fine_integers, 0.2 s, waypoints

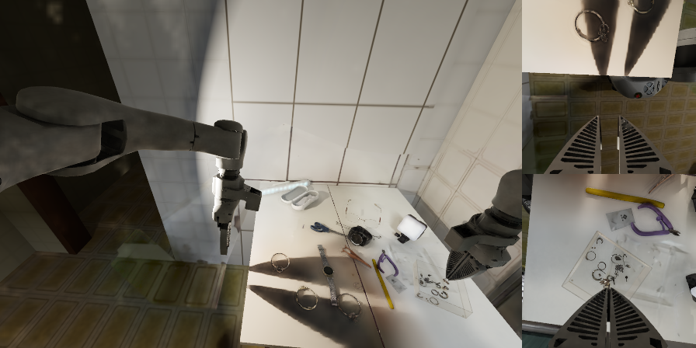R 409 -545 60, 1 0 -100, 100 8 1, 1. L 481 135 98, -22 10 -97, -97 2 23, 29. Base. Camera 48 26 648, 84 0 -54, 0 -100 1
40947,-54479,5977,21250,23107,131,56,48140,13486,9789,21091,-21764,-3547,2873,0,0,0

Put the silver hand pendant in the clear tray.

40770,-54536,4025,21245,23143,10,0,48142,13489,9788,21100,-21757,-3563,2938,0,0,-2
